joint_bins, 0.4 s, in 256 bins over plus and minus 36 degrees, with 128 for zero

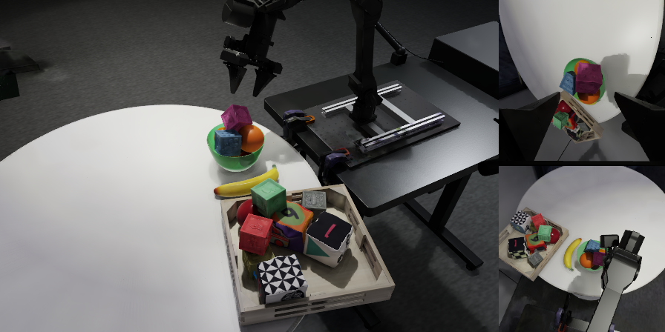R joints -11 100 96 -63 -18 64, 409 -25 182, 44 23 -87, -83 -25 -49, 86. Camera 822 775 741, -35 -65 -67, -88 47 0

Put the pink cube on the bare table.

125 137 134 122 123 144 254
